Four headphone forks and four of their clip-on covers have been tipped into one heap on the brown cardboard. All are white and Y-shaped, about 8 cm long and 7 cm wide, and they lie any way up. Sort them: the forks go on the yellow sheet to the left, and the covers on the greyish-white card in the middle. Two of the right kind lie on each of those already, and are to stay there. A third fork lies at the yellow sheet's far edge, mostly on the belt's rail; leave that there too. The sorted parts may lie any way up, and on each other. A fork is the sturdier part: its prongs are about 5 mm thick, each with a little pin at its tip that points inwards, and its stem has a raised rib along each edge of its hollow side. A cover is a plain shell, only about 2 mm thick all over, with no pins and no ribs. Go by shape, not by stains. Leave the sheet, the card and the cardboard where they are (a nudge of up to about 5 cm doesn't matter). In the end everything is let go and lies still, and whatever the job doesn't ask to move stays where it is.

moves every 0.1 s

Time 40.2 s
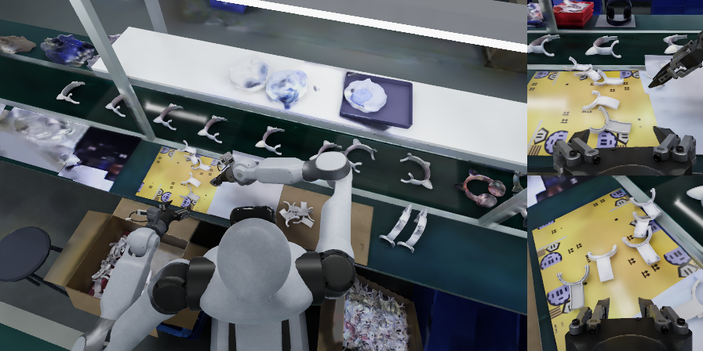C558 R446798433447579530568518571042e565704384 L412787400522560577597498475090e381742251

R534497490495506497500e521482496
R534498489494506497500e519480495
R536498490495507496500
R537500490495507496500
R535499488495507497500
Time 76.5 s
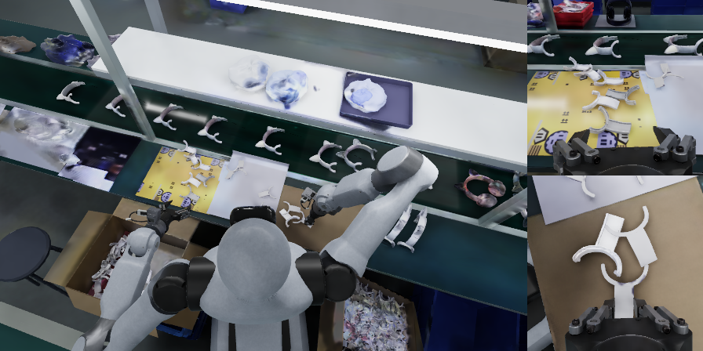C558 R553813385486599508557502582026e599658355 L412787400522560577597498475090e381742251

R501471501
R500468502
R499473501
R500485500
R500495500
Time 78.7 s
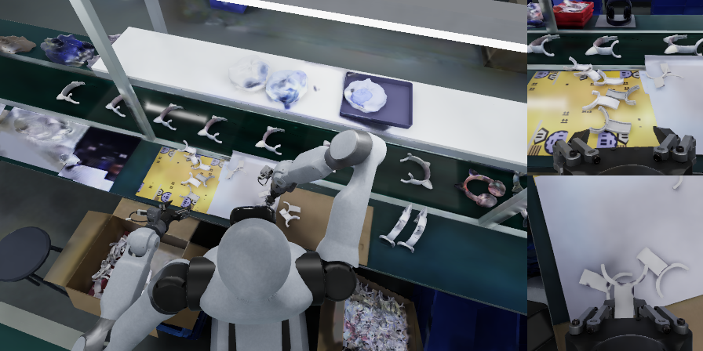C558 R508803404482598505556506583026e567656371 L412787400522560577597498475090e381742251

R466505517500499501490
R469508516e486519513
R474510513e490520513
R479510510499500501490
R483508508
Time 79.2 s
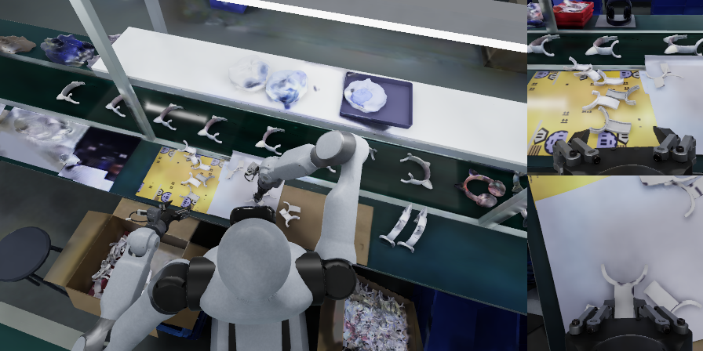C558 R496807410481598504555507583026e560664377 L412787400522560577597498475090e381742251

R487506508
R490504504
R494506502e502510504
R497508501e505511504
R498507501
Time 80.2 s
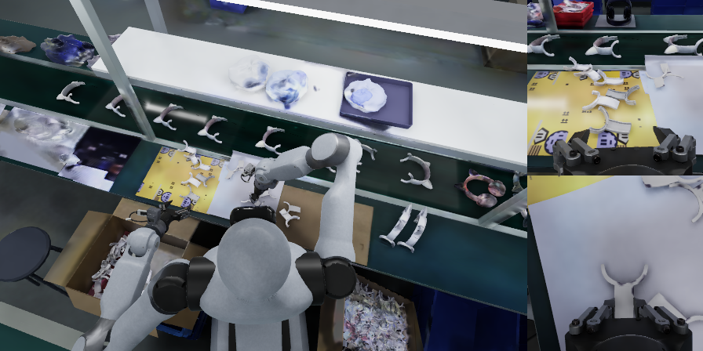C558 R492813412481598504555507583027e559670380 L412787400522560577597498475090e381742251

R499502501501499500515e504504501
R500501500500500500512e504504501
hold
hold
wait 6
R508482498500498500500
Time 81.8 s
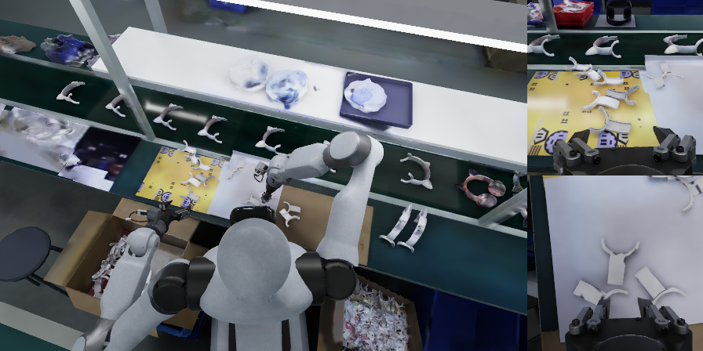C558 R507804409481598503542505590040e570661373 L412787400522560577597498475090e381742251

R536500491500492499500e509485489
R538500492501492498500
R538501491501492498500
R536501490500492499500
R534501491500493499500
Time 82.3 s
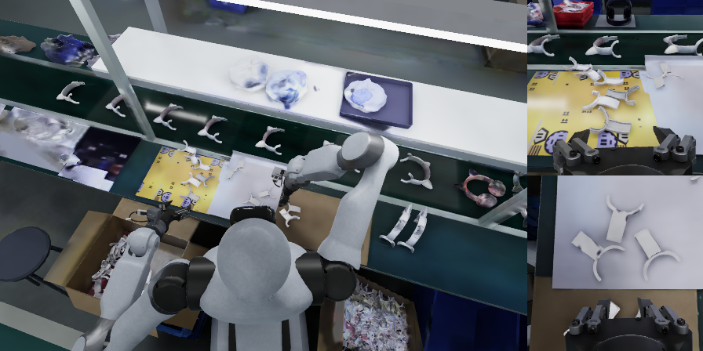C558 R525804405483599502528503596040e577656368 L412787400522560577597498475090e381742251

R522500494500496499500
R517500494500496500500
R518500495501495500500
R520501495500496499500
R515500495500497500500
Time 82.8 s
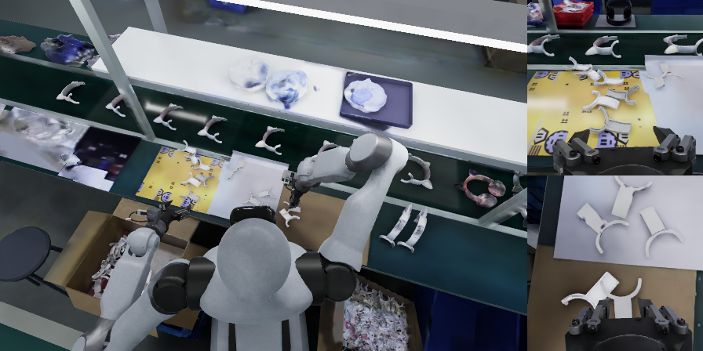C558 R534805403484599501520502598040e581655365 L412787400522560577597498475090e381742251

R512500497500498500500
R509500496
R506500498500498500500
R506501498
R506501498
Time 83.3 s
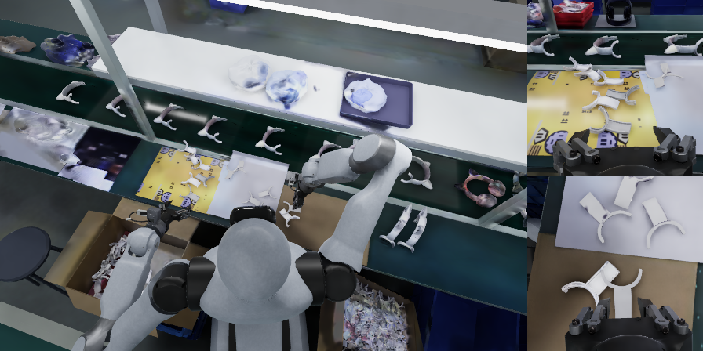C558 R538805402484599501518502598040e583654364 L412787400522560577597498475090e381742251

R506501498500499500500
R506501497
R506501497
R504500498
hold
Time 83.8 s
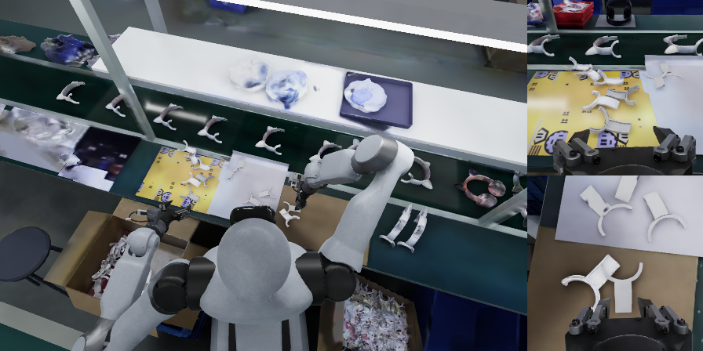C558 R540806402484599501517502599040e584655364 L412787400522560577597498475090e381742251

hold
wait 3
R497513500500499500500
R495526500
R496523499
R498512501
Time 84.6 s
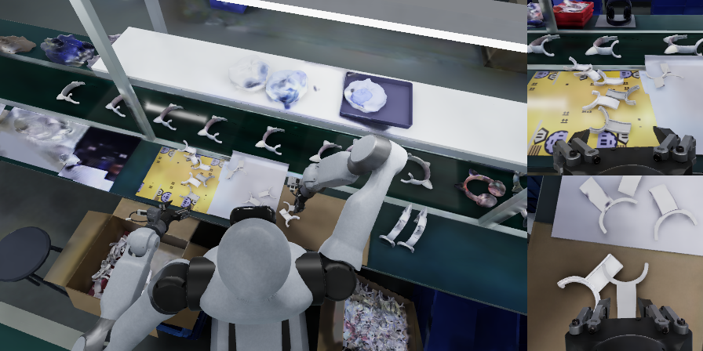C558 R539813401484599500516502599040e583659367 L412787400522560577597498475090e381742251

R498504503501499499476
R499502502501499499476
R499501501500500500483
R499501500500500500491
R499500500500500500491
R499500500500500500491
R500485500
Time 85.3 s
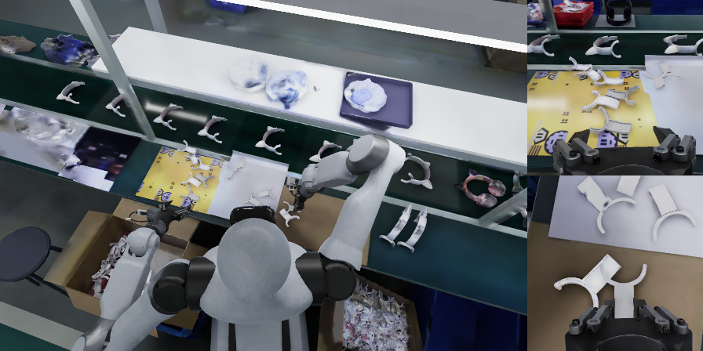C558 R539813401484599501515502599026e582659367 L412787400522560577597498475090e381742251

R500470500
R500467502
R500473500
R501486499
R501495500
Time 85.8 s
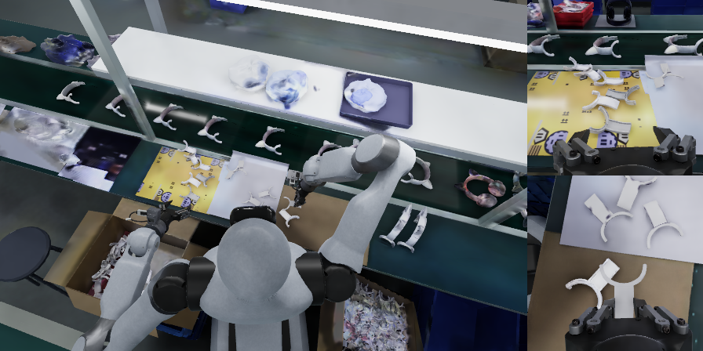C558 R538801402484599501515501599026e582651362 L412787400522560577597498475090e381742251

hold
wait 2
R488500508
R475500516
R467499521501499501490
R468500521
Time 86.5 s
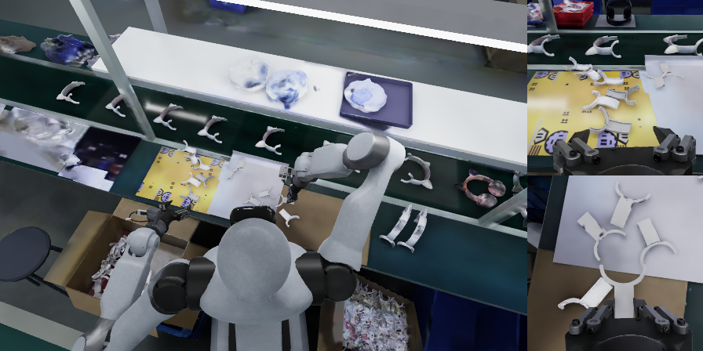C558 R529801407484599501515501599026e577653366 L412787400522560577597498475090e381742251

R469500521501500501490
R469500522
R469501521502500500490
R468502521e487514513
R468502521e488516513
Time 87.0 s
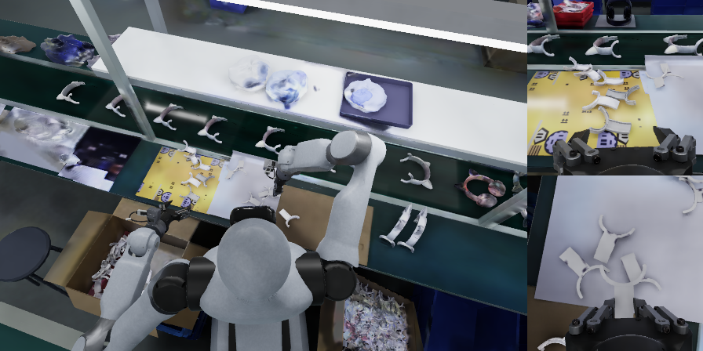C558 R514802417484599503516500599026e568658372 L412787400522560577597498475090e381742251

R467503522501500502490
R467504521
R469506520
R469508520
R473509519502500501490e487521511
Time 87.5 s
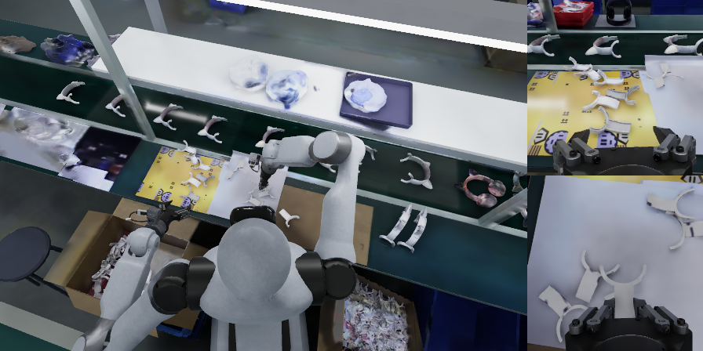C558 R498804427482598504515499599026e558666378 L412787400522560577597498475090e381742251

R478508515e493520509
R482507512
R487504509
R492507505
R495509503
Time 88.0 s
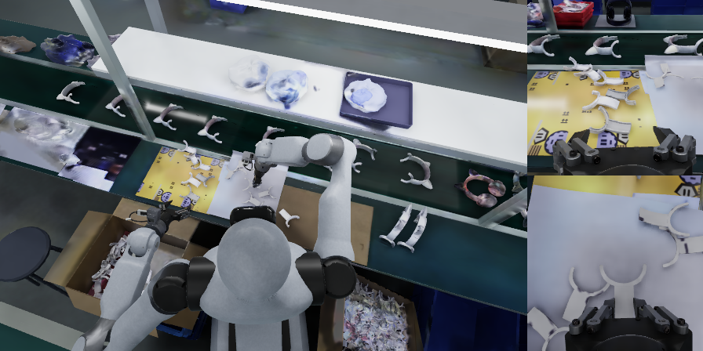C558 R492808431482598505516498599026e555672381 L412787400522560577597498475090e381742251

R496510502e503514504
R496508503e504513503
R497506502
R497505502
R497506503
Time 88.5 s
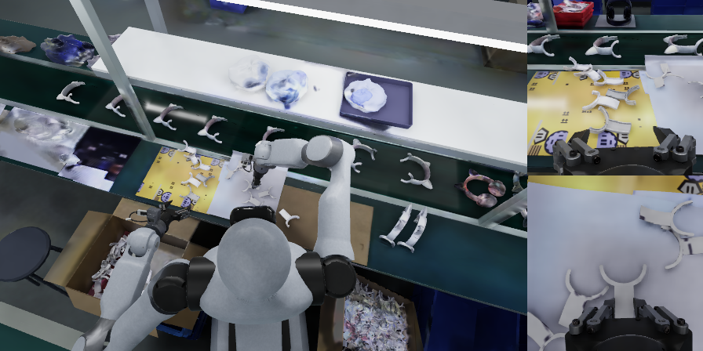C558 R491811432482598505516498599026e556677382 L412787400522560577597498475090e381742251

R497505502
R498504501
R499503501
R499502501500499500515e504506501
R499501501500499500515e504505501
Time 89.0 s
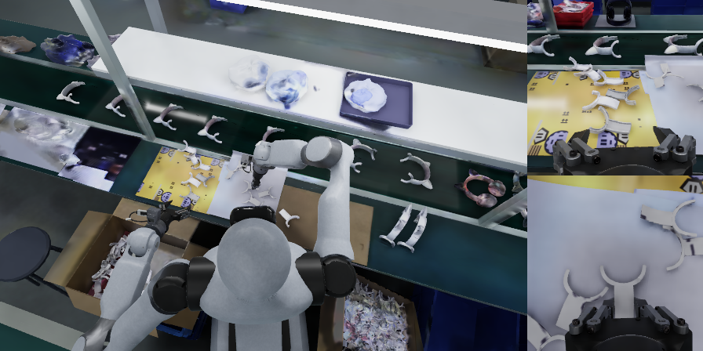C558 R490813432482598505515498599033e556678383 L412787400522560577597498475090e381742251

R498500501500501501512
hold
hold
hold
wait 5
R507482495500503500500
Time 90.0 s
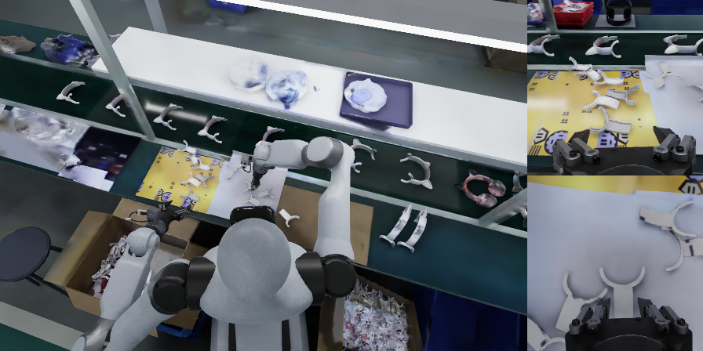C558 R491812431481598505517498599040e557678382 L412787400522560577597498475090e381742251

R513463490500507499500
R517470483500510500500
R520489475499511500500
R525500468497511499500e514481489
R523499470498511500500e508477489
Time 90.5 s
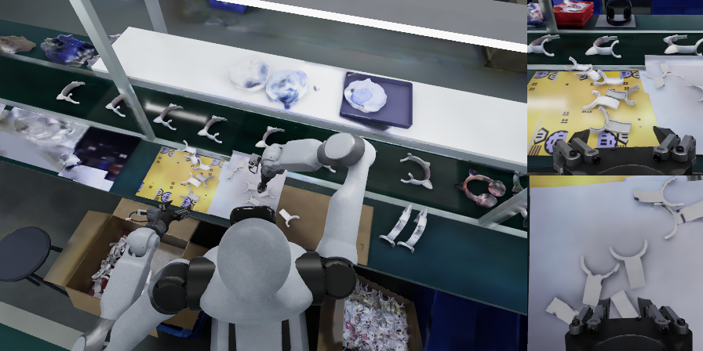C558 R501803422483598507536500593040e568668377 L412787400522560577597498475090e381742251

R527500473499511499500
R527501471498512499500
R525501471498512499500e509482488
R525501471499511500500e504479488
R527500472500511499500
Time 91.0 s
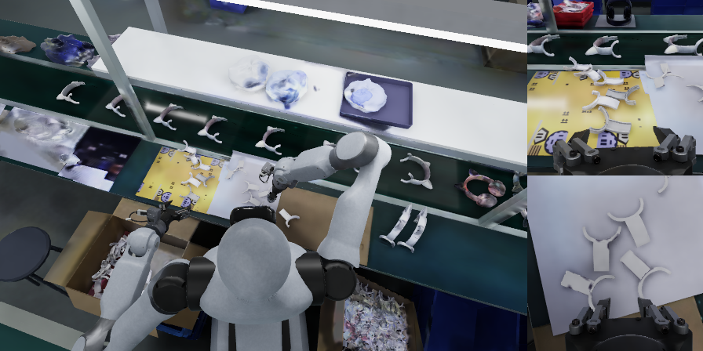C558 R515804409486598509556500583040e574659371 L412787400522560577597498475090e381742251

R527501471499512499500
R525501471498512500500
R523500473499511500500e509488488
R515500482499507500500e499487492
R513501485499505499500
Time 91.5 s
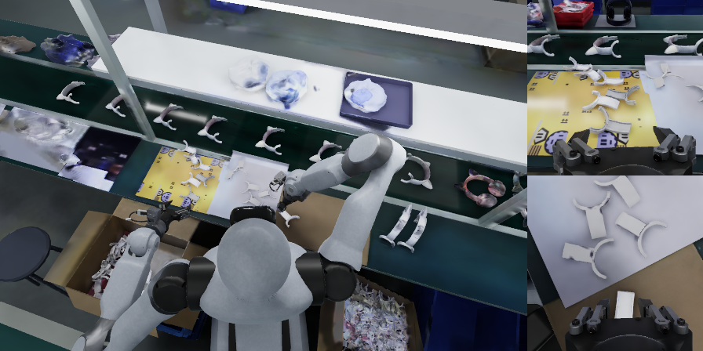C558 R526804397488599510570501571040e580655366 L412787400522560577597498475090e381742251

R513501488500506500500
R512501487500506500500
R510500489500505500500
R507500491500503500500
R505500494500503500500
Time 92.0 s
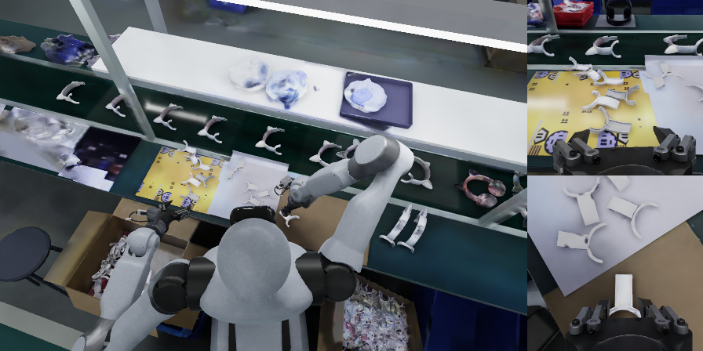C558 R531805392489599511576501565040e584655364 L412787400522560577597498475090e381742251

R504501495
R504502496
R504503496
R504503496500501500500
R504504496
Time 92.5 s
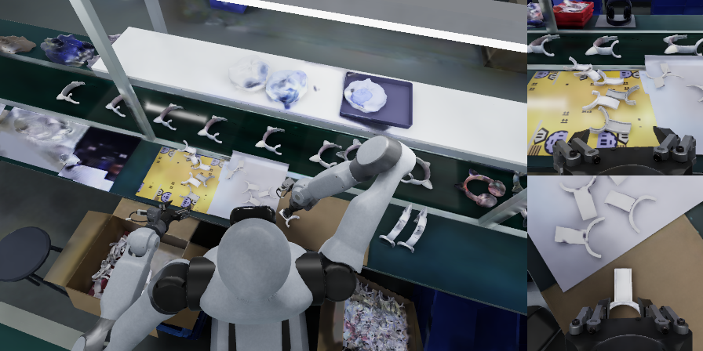C558 R532806390489599512577501564040e585655363 L412787400522560577597498475090e381742251

R503503497
R502502498
hold
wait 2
R498513501
R497526503499501500500
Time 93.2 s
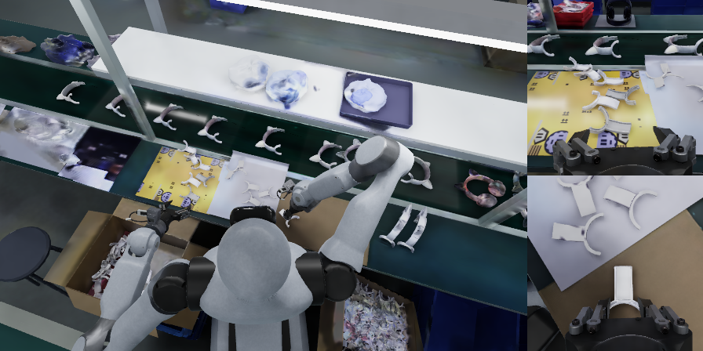C558 R532810390489599511578502563040e585657365 L412787400522560577597498475090e381742251

R498521502
R499511503
R498504503501500500477
R499501502501500500477
R499499501500500500484
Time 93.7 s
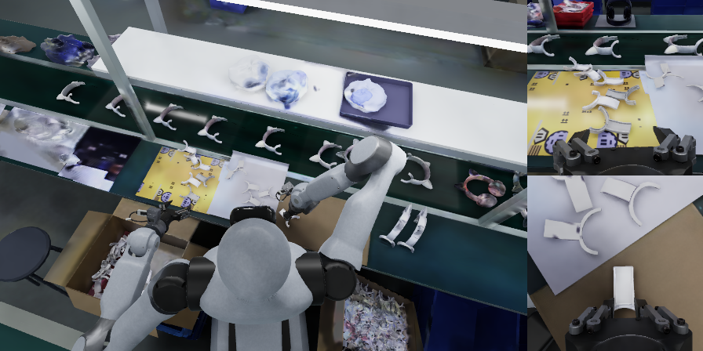C558 R532815390489599511578501562028e584661368 L412787400522560577597498475090e381742251

R499499501500500500490
R499499501500500500490
R499499501500500500490
R499484501
R499470501
R498468502
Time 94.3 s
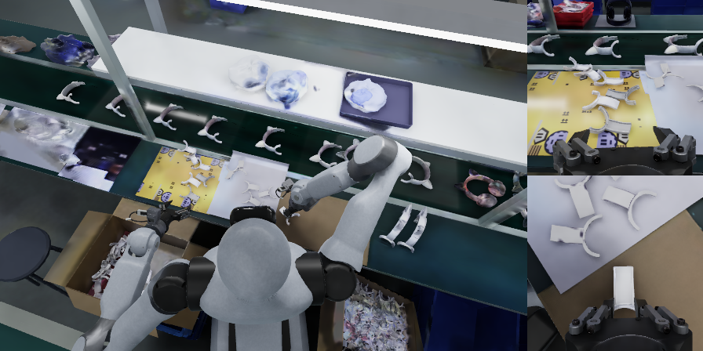C558 R532807391490599511578501562028e584657365 L412787400522560577597498475090e381742251

R499473500e510483482
R500485500e508492489
R499495500
hold
hold
R486500503501499502490
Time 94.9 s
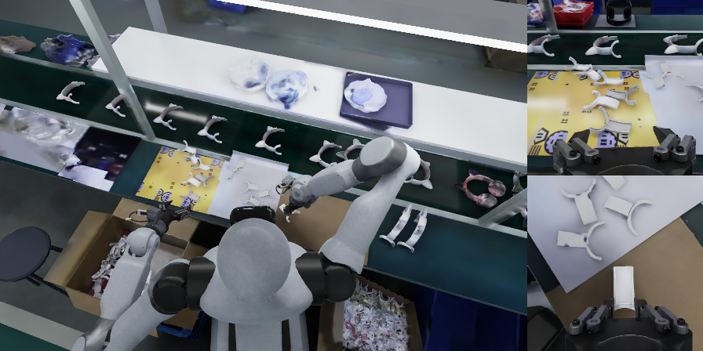C558 R531802391489599512578502563028e586653361 L412787400522560577597498475090e381742251

R472500508502497503490
R465501511502497504490
R465501513502497504490
R466502512502497504490
R465501512502497505490
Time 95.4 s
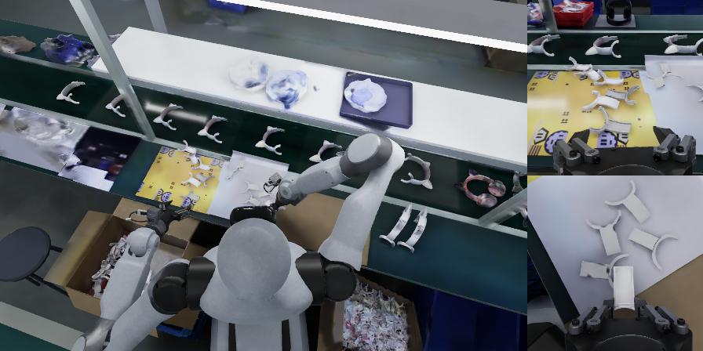C558 R514802396481597514574505567028e579657367 L412787400522560577597498475090e381742251

R465501511502497505490
R465501512503497505490
R465502512503497505490e492516512
R465502512503497504490e493518512
R464501512503497504490
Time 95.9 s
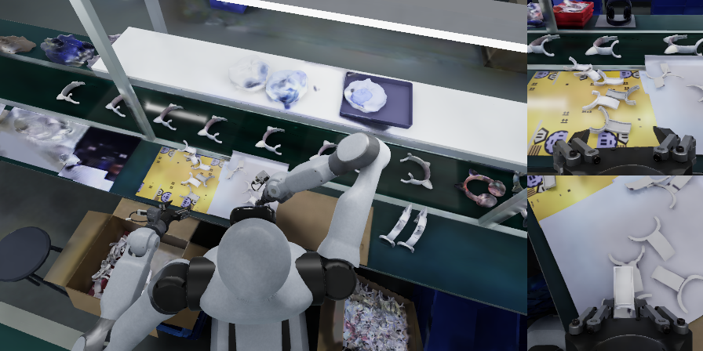C558 R496803402472594518570507571028e574663373 L412787400522560577597498475090e381742251

R464501511503497505490
R465501512503497505490
R465501512503497505490e493520510
R465501512503497505490e495523510
R466502511502497505490
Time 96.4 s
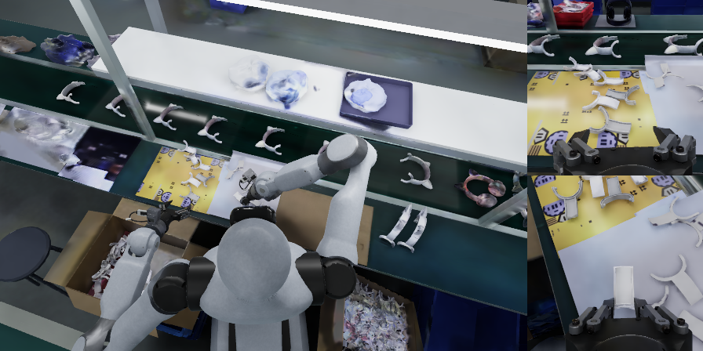C558 R478803408463590521565509576028e569671378 L412787400522560577597498475090e381742251

R465501512503497504490
R464501513503498504490
R464501512503498505490e494527509
R465501513504497505490e498531509
R466501512503498505490
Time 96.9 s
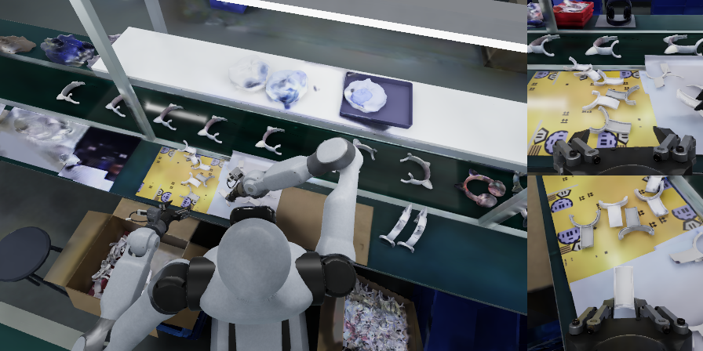C558 R460803414455586524560509579028e563682382 L412787400522560577597498475090e381742251

R465501512503498504490
R464501512503497504490e488526506
R465501512503497505490e492530505
R466502512503499505490
R466502512504498504490
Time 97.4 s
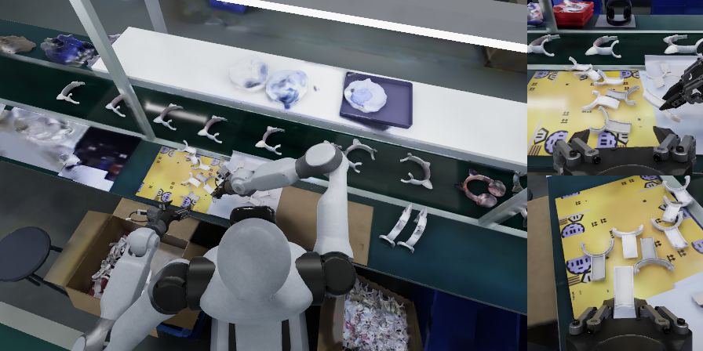C558 R442803420447580527555509583028e556692385 L412787400522560577597498475090e381742251

R469502510503498504490e489526503
R480502509502499503490e498527501
R486508506
R489511506501500501490
R490511502
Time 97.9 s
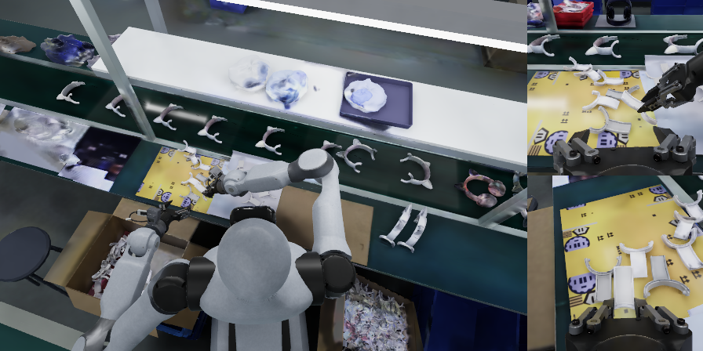C558 R432806423443577529553508584028e551702386 L412787400522560577597498475090e381742251

R493510502500500501490e499519499
R494508503e501519499
R496507503500500501490
R497505503
R496506501
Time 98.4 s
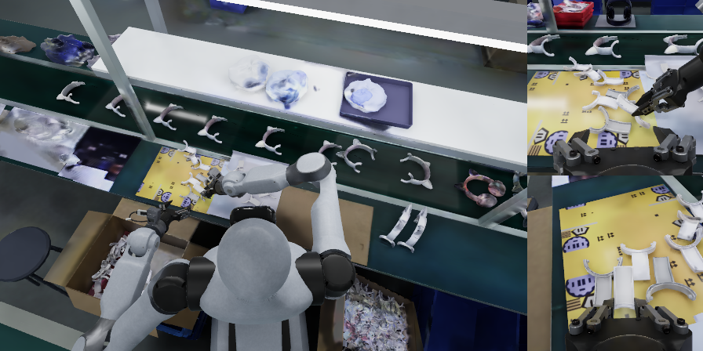C558 R429809424442576529553508585028e550707385 L412787400522560577597498475090e381742251

R497505500
R499505500
R500507500e501509499
R500506500e502509499
R500503500500500500515
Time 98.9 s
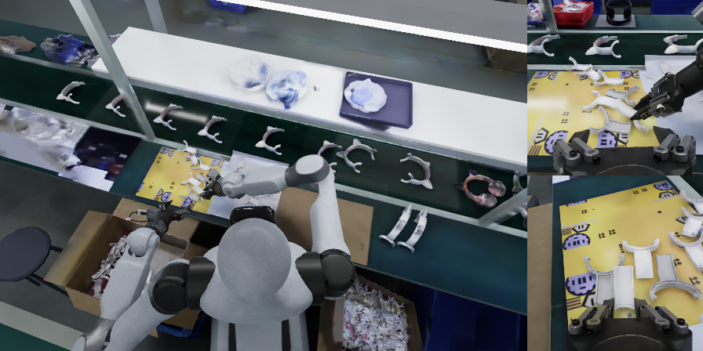C558 R428811424442577528552508585029e549710385 L412787400522560577597498475090e381742251

R501500502500500500515
R501501501500501500511
hold
hold
hold
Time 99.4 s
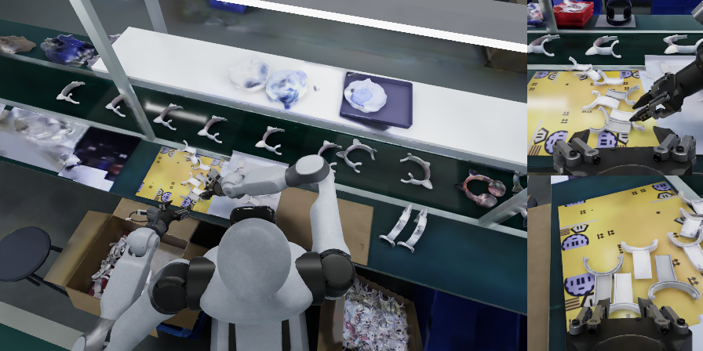C558 R429811424442576529553508585041e550709385 L412787400522560577597498475090e381742251

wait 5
R504478498
R508456496
R506444498
R504448496
R501470497
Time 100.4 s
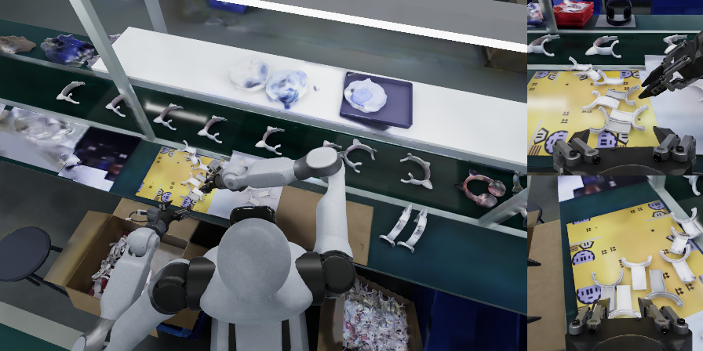C558 R432792423442577529553508584041e557699385 L412787400522560577597498475090e381742251

R499489499
hold
hold
hold
hold
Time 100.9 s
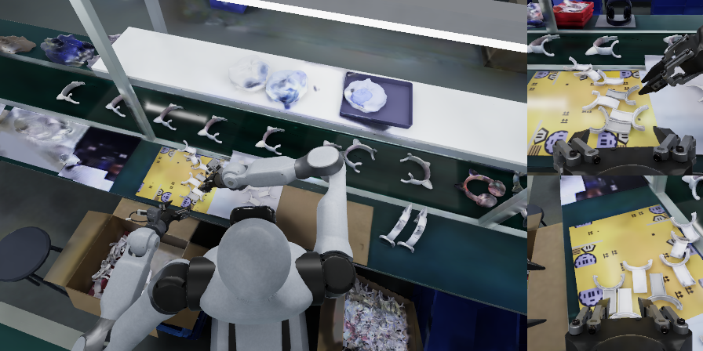C558 R432791423442576529553508584041e557698385 L412787400522560577597498475090e381742251

hold
hold
hold
hold
hold
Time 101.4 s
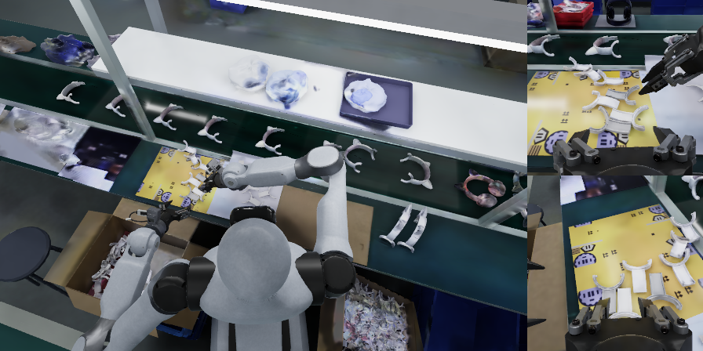C558 R432791423442576529553508585041e557698385 L412787400522560577597498475090e381742251

hold
hold
hold
hold
hold
